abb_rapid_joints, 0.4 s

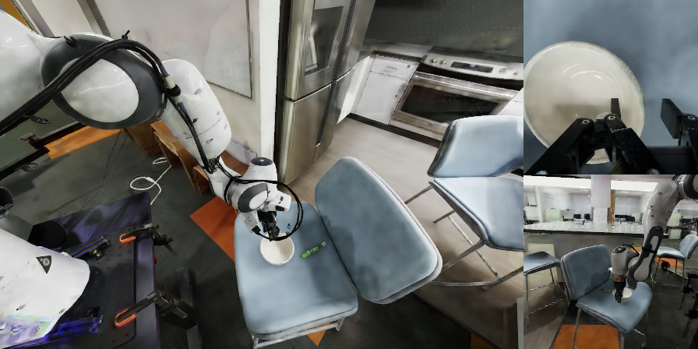R joints 11 62 -8 -103 -15 163 17, 572 2 58, -3 -20 -98, -4 98 -20, 47. Camera 393 -323 773, 30 64 -71, 90 -44 -1
MoveAbsJ [10.7,62.3,-8.5,-103.3,-14.6,162.6,17.4], vmax, fine, tool0;
g_MoveTo 46.5;

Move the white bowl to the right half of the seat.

MoveAbsJ [11.1,62.5,-8.8,-103.0,-14.7,162.1,17.8], vmax, fine, tool0;
g_MoveTo 2.5;
